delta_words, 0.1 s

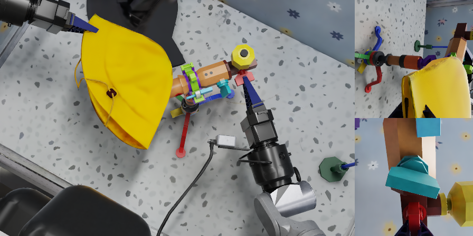R 152 1005 273, -34 -1 94, 2 -100 0, 9. L -181 986 384, 89 43 -12, 41 -90 -16, 11. Camera 1317, 0 98 18, 100 0 0

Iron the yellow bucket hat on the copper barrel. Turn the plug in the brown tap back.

R up 1 tipnear 3 tipleft 8 close 9 L up 16 tipaway 0 close 11
